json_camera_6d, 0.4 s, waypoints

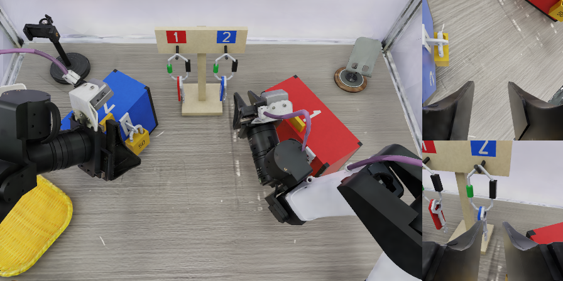R 72 -94 669, -23 -93 27, 97 -20 13, 24. L -161 24 594, 62 -19 76, 77 34 -55, 44. Camera 720, 2 -48 -88
{"right": {"position": [0.072, -0.094, 0.669], "rotation": [0.065, -0.292, -0.954, 0.971, -0.203, 0.128], "gripper": 0.024}, "left": {"position": [-0.161, 0.024, 0.594], "rotation": [0.153, -0.923, -0.353, 0.767, 0.336, -0.547], "gripper": 0.044}}

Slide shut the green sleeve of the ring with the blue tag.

{"right": {"position": [0.083, -0.079, 0.613], "rotation": [0.081, -0.260, -0.962, 0.975, -0.181, 0.131], "gripper": 0.024}, "left": {"position": [-0.161, 0.024, 0.594], "rotation": [0.154, -0.923, -0.353, 0.765, 0.337, -0.549], "gripper": 0.045}}
